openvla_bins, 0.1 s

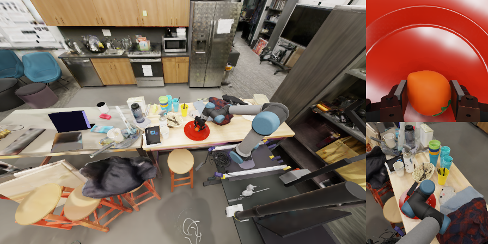R 143 69 1198, -33 73 60, -68 -62 39, 41. Camera 980, 0 -66 -75

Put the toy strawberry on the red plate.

128 128 128 128 128 128 192
